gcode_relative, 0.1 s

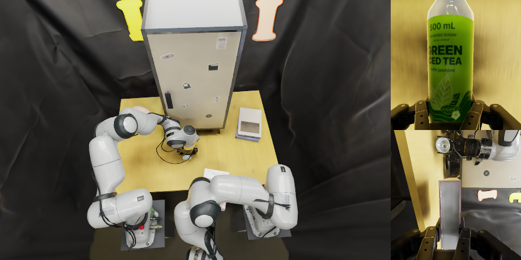R 36 -63 110, 96 -27 -3, 3 0 100, 31. L 390 68 24, -6 10 -99, 0 -99 -10, 58. Camera -134 17 1418, 46 -2 -89, -7 -100 -2

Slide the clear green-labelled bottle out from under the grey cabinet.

T1 G91 G1 X0.0 Y0.0 Z0.0 A0.0 B0.0 C0.0 S0.2
T2 G91 G1 X0.1 Y0.4 Z0.0 A0.0 B0.1 C0.0 S57.9
